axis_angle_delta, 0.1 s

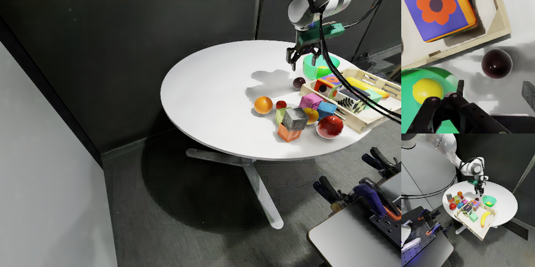R 686 -179 95, -10 -16 -98, 38 91 -19, 78. Camera 151 536 529, 65 -25 -71, -43 -90 -8

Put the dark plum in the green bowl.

position: -0.9 0.8 0.0; rotation: -0.33 -0.15 -0.93 5.2
